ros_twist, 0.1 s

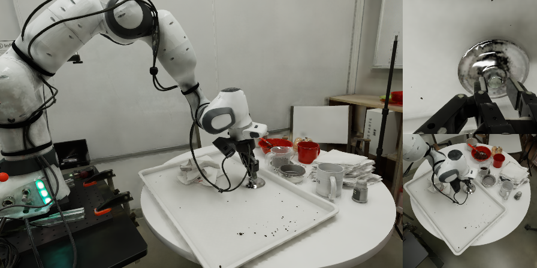R 667 -163 40, 21 -7 -98, 31 95 0, 31. Camera 47 -792 485, 51 81 -29, 83 -56 -7

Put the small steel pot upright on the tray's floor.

twist: {linear: {x: 0.092, y: -0.083, z: 0.119}, angular: {x: 0.02, y: 0.00, z: -0.15}}
gripper: {position: 0.030}
